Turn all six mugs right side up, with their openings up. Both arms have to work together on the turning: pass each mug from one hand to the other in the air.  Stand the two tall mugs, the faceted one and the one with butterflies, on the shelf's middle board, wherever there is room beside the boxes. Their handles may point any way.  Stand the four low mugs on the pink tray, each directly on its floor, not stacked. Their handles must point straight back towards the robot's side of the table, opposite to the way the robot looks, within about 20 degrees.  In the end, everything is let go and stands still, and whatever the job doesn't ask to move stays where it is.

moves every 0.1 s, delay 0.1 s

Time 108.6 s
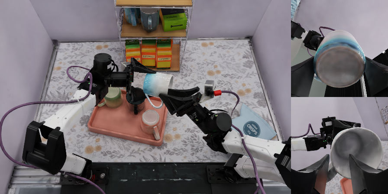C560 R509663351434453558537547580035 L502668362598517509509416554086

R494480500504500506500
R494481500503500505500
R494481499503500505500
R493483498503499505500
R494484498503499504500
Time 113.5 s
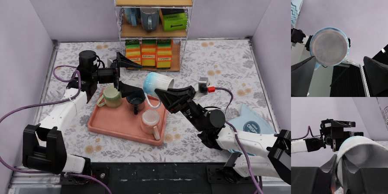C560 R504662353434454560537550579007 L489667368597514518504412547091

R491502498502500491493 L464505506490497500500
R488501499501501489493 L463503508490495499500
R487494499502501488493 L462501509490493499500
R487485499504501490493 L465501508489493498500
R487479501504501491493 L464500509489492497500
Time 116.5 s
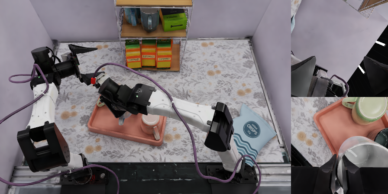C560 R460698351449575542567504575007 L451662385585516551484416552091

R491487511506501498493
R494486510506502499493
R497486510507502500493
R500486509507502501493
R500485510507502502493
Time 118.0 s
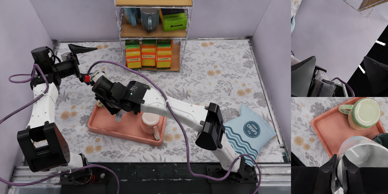C560 R457695354451574546567498574007 L451662385585515551485416551091

R500497499
R500498499
R500498499
R500498499
R500498499
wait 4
R502506493496497498493
R504512486492494495493
R503514486491493494493
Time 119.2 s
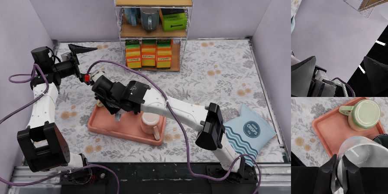C560 R457695354451574545567499574007 L451662385585515551485416551091

R501516487491494494493
R496529494494495496493
R492547498496496498493
R494564499497497497493
R498567498497498497493
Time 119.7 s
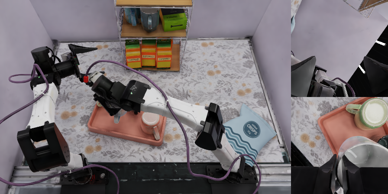C560 R455698352449576540564503577007 L451662385585515551485416551091

R499551499
R496534499500498503493
R496524500500498504493
R498518499500498503493
R500516498
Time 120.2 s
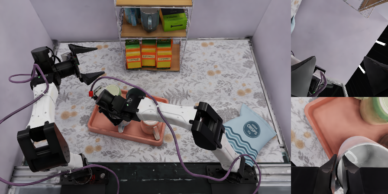C560 R456719351452579538563502577007 L451662385585515551485416551091

R502515497499498500493
R504514496
R504512496
R505515496
R507517495498499498493
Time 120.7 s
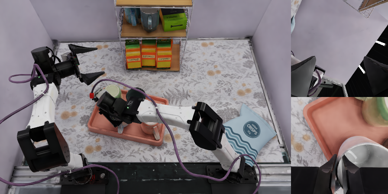C560 R456722351451578538563502577007 L451662385585515551484416551091

R507517495498499498493
R506514495498499498493
R506512496
R505510496
R506510496498499498493
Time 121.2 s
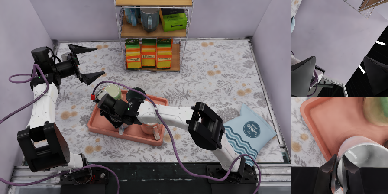C560 R456724351451578538563502577007 L451662385585515551484416551091

R506510495498499498493
R506511495498499497493
R506509495498499498493
R504506496
R504506496
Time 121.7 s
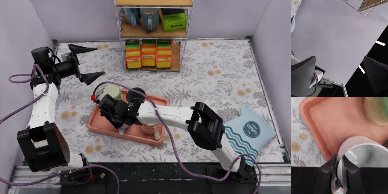C560 R456725351451579538563502577007 L451662385585515551484416552091

R504506497498499498493
R504506497498499498493
R504506497499499497493
R504506498
R504505498
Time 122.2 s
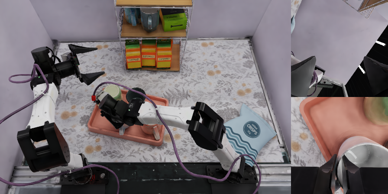C560 R457725351450578538563502578007 L451662385585515551484416552091

R504505498
R504505498
R504505498
R504505498
R504505498
R504505498
R504505498
R503505498
R503505498
R503504499
R503504499
R502504499
R501504500
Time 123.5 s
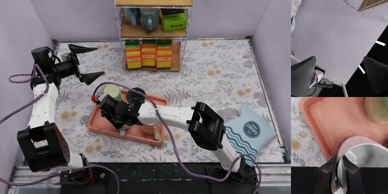C560 R457726350451579537562502578007 L451662385585515551484416552091

R501504500
R501504500
R501503500
R501503500
R501503500
R501503500
R501503500
R501503500
R501503500
R501503500499500500540
R502502500499500499540
R501500500499500500540
R494493503501500503540
R495480503501501503540
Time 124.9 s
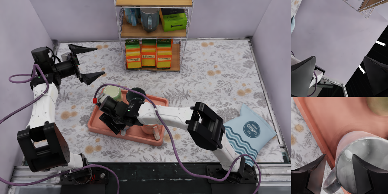C560 R460728349455583534562501579054 L451662385585515551484416552091

R497470503501501502528
R497454503501501502506
R495441505502501503500
R494436505502501504500
R503438505501500505500 L500505491499502501500
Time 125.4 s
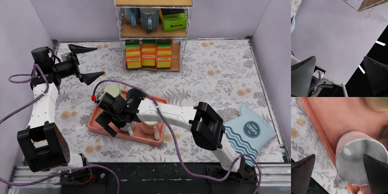C560 R462720348459585533562500579089 L451662385585515551484416552091

R513445505500500504500 L500511482499504502500
R518454504499500503500 L501513478498505502500
R526457505499500503500 L503517467499508503500
R531457508500500505500 L505518458499510503500
R537461507500500505500 L506520450500512503500
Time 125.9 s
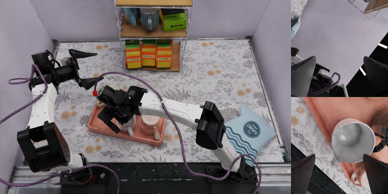C560 R469712347466590527562500578089 L450668381585520549488417555091

R527468506502499505500 L506511458501510501500
R526476506501499504500 L507510456501511501500
R526483506501499503500 L507510455502511501500
R532487505500500502500 L506512453501512501500
R525482507502500504500 L506507461501510499500
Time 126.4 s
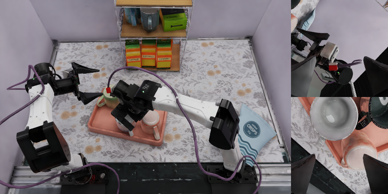C560 R484711346473593523563499578089 L451677368588527540499419558091

R518478510503501506500 L505502473501507498500
R512478509504500507500 L505496484502505498500
R512481509504501507500 L504493490502503497500
R511482509504501507500 L503493493501502497500
R508481510504501507500 L502493495500501497500
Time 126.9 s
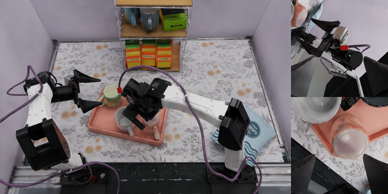C560 R495711347478595520564499577089 L451679361590528534504418557091

R504480510505500508500 L502493496500501497500
R502481509505500508500 L502493498500500497500
R502482508505500507500 L501493499501500497500
R501481509505500507500 L501494500
R501481510505501508500 L501494500
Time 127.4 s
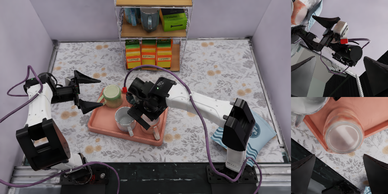C560 R499712347480596519565498576089 L452679360590527533503418558091

R499481509505501508500 L500496501
R497481509505500508500 L500497501
R493480508506500509500 L500498501
R493480508506500509500
R493480509506500509500
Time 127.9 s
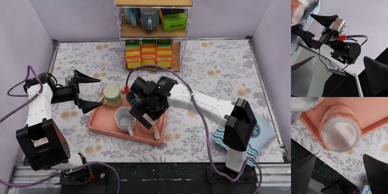C560 R501712347481596519566498575089 L452678360591525533502418557091

R492480509506500509500
R492482509506500508500
R492488508504500506500
R493494506503500504500
R495499504
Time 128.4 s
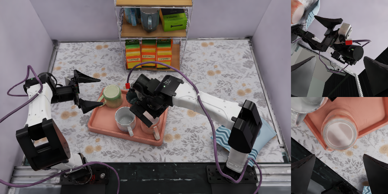C560 R500707348475594523566499575089 L452678360591525533502418557091

R496499503
R498500501
hold
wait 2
R496511504501500501500
R492522507502500503500
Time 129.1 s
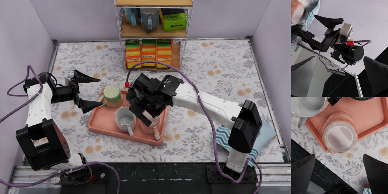C560 R499707349473593524566500575089 L452678360591525533501418557091

R494533506501500502500
R499538502
R500533501
R499523501
R497519503500500500500
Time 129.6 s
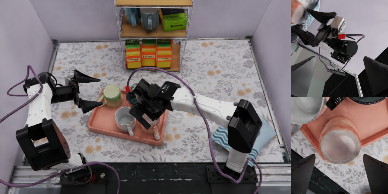C560 R498716350471593525566500575089 L452678360591525533502418557091

R496517504499500499500
R497520503
R500523502498500496500
R500523502497500496500
R501522502498500496500
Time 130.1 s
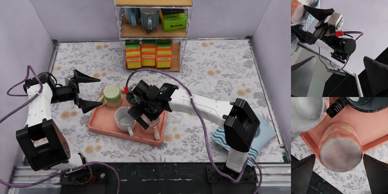C560 R496719352470592526566500575089 L452678360591525534502418557091

R501522501497500496500
R501520501498500497500
R502518500498500497500
R503515499498500497500
R504515498498500497500
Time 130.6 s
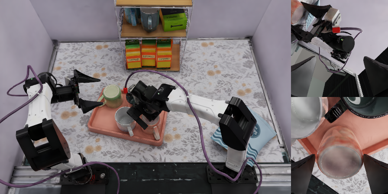C560 R495722353471592526566500575089 L452678360591525534502418557091

R504515498497500496500
R504515498497500496500
R504514498497500496500
R504512498498500497500
R503507498
R503503498
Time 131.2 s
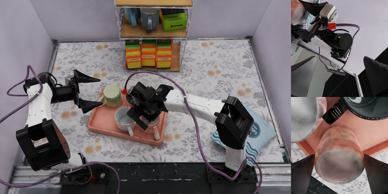C560 R496725353473593524566499575089 L452678360591525534502418557091

hold
hold
hold
R500499500500500500460 L499501499500500500460
R500499500500500501460 L499501499500500500460
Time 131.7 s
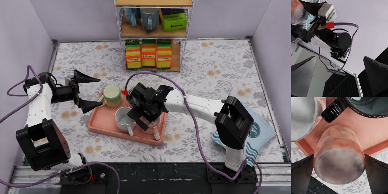C560 R496726352474594524566499575087 L452678360591525534502418557085

R500499500500500501460 L498502498499499501460
R500499500500500500460 L497502498500499501483
R502495498499500499460 L497503497500498501488
R504490497 L496504497
R505482496498500498490 L497504496
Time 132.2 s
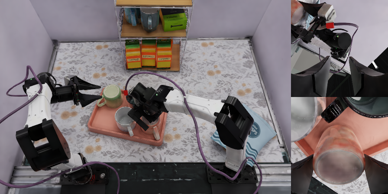C560 R496726352474594524566499575086 L451677360590525534502417556037

R506473496498500497490 L497506496498498501500
R503459497498500499490 L497507496497499501500
R498449499499499502490 L497507495497499501500
R493443501501499505490 L498508495497499501500
R494451501501499505490 L498507495497499501500
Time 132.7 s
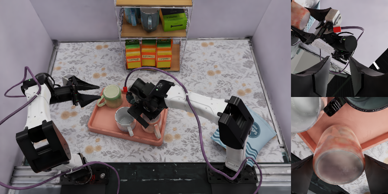C560 R497718352475594522566500575086 L450677360590525536502416555037

R492452499498500511490 L498508495497499501500
R490451498495501517490 L498508494496498501500
R490456498496501517490 L498508494496499500500
R484453502498501523490 L498508494496499500500
R477451504500501528490 L498510494495499500500
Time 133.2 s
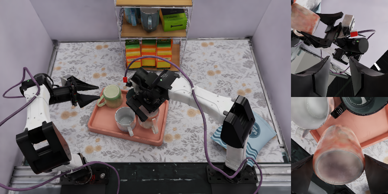C560 R495708353467593517566510575086 L450677359589526537502416554037

R473450506500502534490 L498510494495498500500
R472453507499503537490 L498511493495498500500
R472455507498503538490 L498511493495498500500
R470454507497502539490 L498510493496498500500
R468450507498502541490 L497511493496498501500
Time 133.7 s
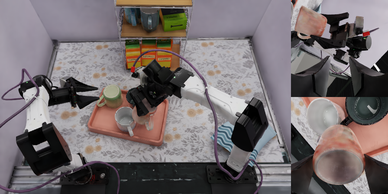C560 R491702356443581515563531571086 L449678359588527539502416554037

R467446507498501542490 L497511493496498501500
R468442506499501542490 L498511493496499501500
R468438506500500542490 L498511493495499500500
R469436506500500542490 L499511493495499500500
R471435505501500542490 L498511492495498500500
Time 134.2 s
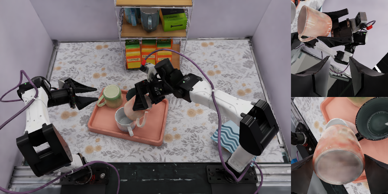C560 R486699359421559515554556563086 L448678358587528540502416554037

R473434505501500542490 L498511492495498500500
R476433505501500542490 L498510492495498500500
R477430505502500543490 L498510492495499500500
R479428506503500543490 L498511492495499500500
R480429506504500543490 L499511493495499500500
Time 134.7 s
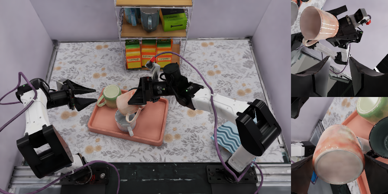C560 R480694361406530518535576555086 L447679357586529542502416554037

R481434506503500541490 L500510494495499499500
R486444504504499533490 L501509494495500499500
R489449503503500531490 L501508495495500499500
R491449502504500530490 L501508495495500499500
R492452501504501528490 L501507495496500499500
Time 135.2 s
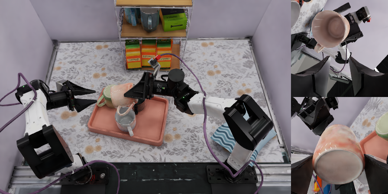C560 R475687364402501520511585551086 L446680357586530542502416555037

R493458501504501525490 L500505497497500499500
R493461500503501523490 L500503498
R491463500503501523490
R492465499503501521490
R494465499503502518490
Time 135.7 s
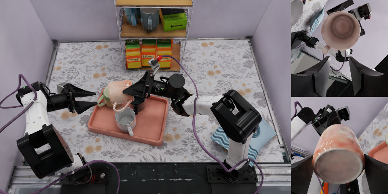C560 R472685366403486520497587549086 L447681355586530541502418557037

R497462499505502515490
R499460498506502514490
R499462498506502513490
R499464499505502512490
R499466499505502511490
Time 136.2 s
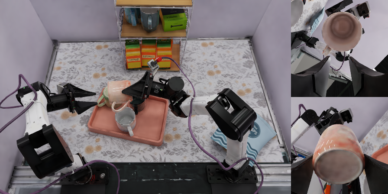C560 R472684366404481521493587548086 L447681355586530541502418557037

R499468499505501510490
R500472499505501509490
R500476500505501507490
R501484500503501505490
R501493499
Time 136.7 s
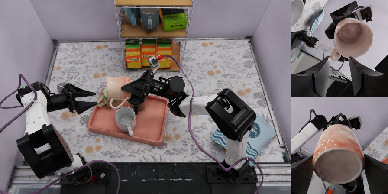C560 R471677366406472522486585551086 L446682355586530541502418557037

R501498499
hold
hold
hold
L512504504496500500500
L522507507492501499500
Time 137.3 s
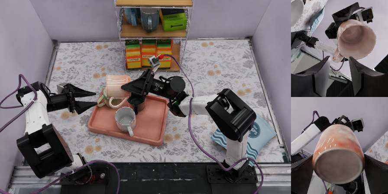C560 R471676366407470522485584552086 L446682356586530541501419558037

L525508509492501499500
L525502509497500501500
L519499510
L518498509502498502500
L516496509503498502500
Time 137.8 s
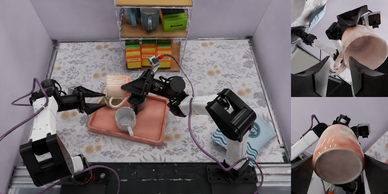C560 R471676366407470522485584552086 L455686356587533536501425566037

L513496510503498501500
R500503500 L510497509503498501500
R500503500 L510496507504499501500
R500503500 L510495506504499502500
R500503500 L511495505505499502500
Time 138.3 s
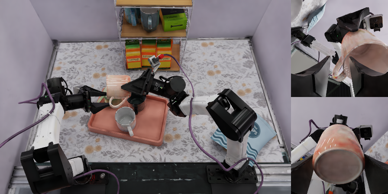C560 R471676366407470522485584552086 L460686357587533536500426567037

R500502500 L509495505505499502500
R500502500 L506495505505499502500
L503494505505499502500
R500502500 L502494504505500502500
L502495503505500502500
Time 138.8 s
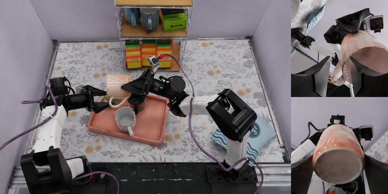C560 R471676366407471522485584552086 L462686358587533537500426567037

L502495502505500502500
L502495502504500502500
L501495501503500501500
L500497501
L500498501
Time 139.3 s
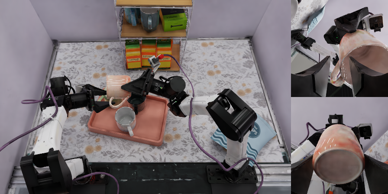C560 R471676366407471522485584551086 L463686358586533538501424565037

L500498501
hold
hold
hold
hold
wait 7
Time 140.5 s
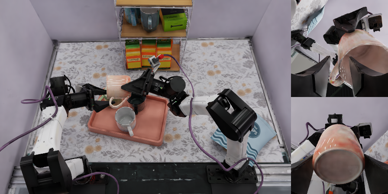C560 R471676366407471522485584551086 L463685358586533538501423564037

hold
L500500500500500500463
L500500500500500500463
L500500500500500500477
hold
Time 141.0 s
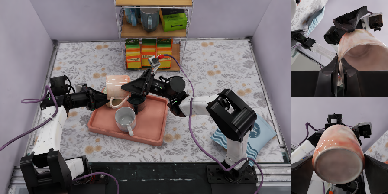C560 R471676366407471522486585551086 L463685358586533538501423564005

hold
hold
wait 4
R501500499501500500514
R502500499501499500505
R515499498501498500505
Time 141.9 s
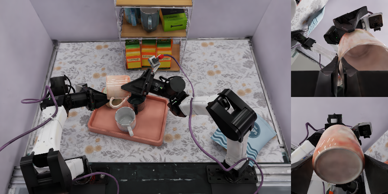C560 R471676366407471522485585551088 L463685358586533538501423564005

R528499498501497501500
R541500499500500501500 L498502498501501504496
R548498502498503502500 L496504497500502508496
R549498501497505502500 L494506496500502511496
R533500499496502501500 L494504497501502509496
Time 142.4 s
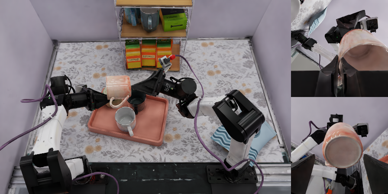C560 R483675366408468524485583554090 L462686358585538537503426567005

R531506501493505499500 L493505495501503511496
R533512504490508499500 L491505495501503513496
R541516505487512498500 L489504496501503516496
R533512508488510499500 L491503496502503512496
R533511510488512500500 L490503495501503513496
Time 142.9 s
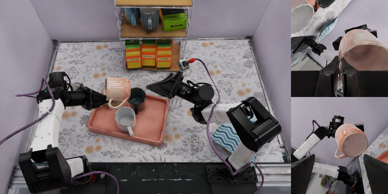C560 R498674365412466533488583554090 L459688358577552536516429568005

R535514509486513500500 L489504496500503514496
R542520508484515499500 L487502497500504517496
R547515507485517500500 L486502498501504518496
R546513507486517500500 L487503496500504518496
R545516506486516499500 L488504495500504518496
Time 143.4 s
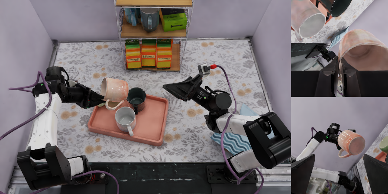C560 R515671363420464549494585553090 L455689358566567535530434569005

R530521509486511498500 L486504495499504521496
R515524512485506498500 L485504496498504523496
R501528514484502497500 L483504497498504526496
R498530513484501497500 L481505497498504527496
R498528513485501497500 L480506496497504528496
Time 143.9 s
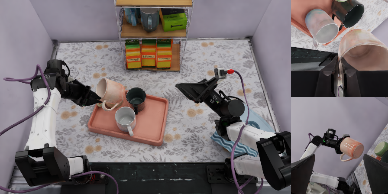C560 R525669363427462557498584554090 L449690358546582533547446570005

R498527512486501498500 L478506496497504528496
R498525511487501498500 L477506497497503529496
R499519507490501498500 L476505498498503529496
R499510503495500499500 L477505498498503529496
R500502500 L477503499499502526496
